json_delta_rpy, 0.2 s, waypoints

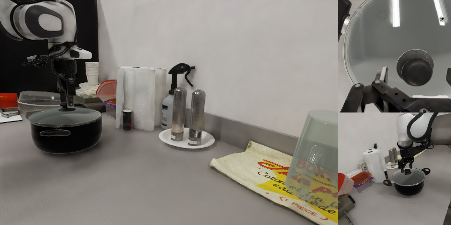R 530 162 143, -1 1 -100, 10 100 1, 83. Camera 264 -620 329, 68 68 -25, 72 -70 5

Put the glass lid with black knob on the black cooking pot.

{"arm": {"position": {"x": -0.8, "y": -2.0, "z": 1.6}, "rotation": {"roll": -0.6, "pitch": -0.3, "yaw": -0.1}}}
